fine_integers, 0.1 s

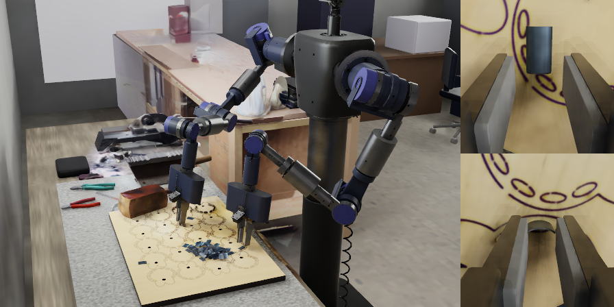R 519 48 42, 16 1 -99, 32 -95 4, 13. L 373 261 43, 12 6 -99, 46 -89 0, 22. Camera 926 1683 889, -32 -88 -34, -94 34 0
51925,4759,4179,30702,5115,2477,1307,37279,26090,4346,-30146,-7273,-2107,2179

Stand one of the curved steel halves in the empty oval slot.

51925,4760,4179,30699,5131,2489,0,37285,26100,4346,-30146,-7268,-2107,2090
